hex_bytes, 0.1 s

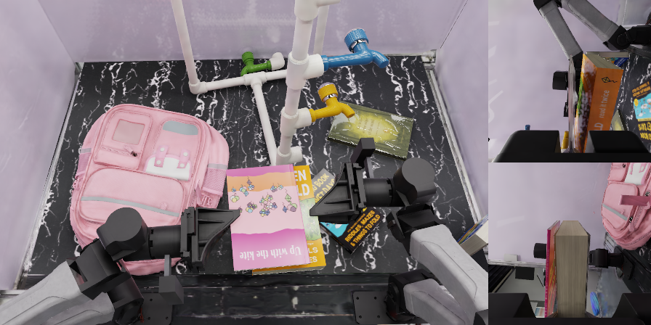R 114 706 298, -100 -2 -2, -2 100 7, 26. L -38 673 288, 100 1 7, -1 100 -1, 3. Camera 953, -2 86 51, 100 3 0

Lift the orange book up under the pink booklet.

7F97FE7FB8027F97F9FFF800800800800800800FFF
